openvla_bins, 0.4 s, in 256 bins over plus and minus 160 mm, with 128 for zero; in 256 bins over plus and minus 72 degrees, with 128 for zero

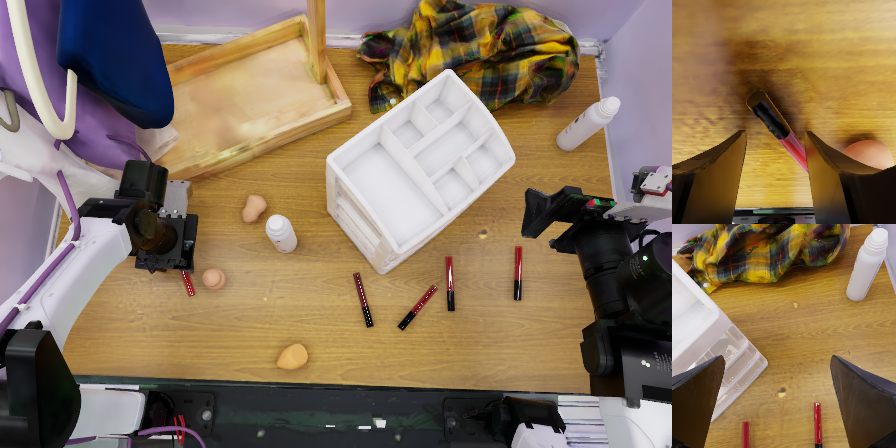R 323 -38 608, 4 -83 55, 99 12 10, 86. L -301 76 816, 0 19 98, 100 4 -1, 48. Camera 826, 1 -24 -97

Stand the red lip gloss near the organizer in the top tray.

128 128 128 128 128 128 255 129 127 125 128 128 128 0
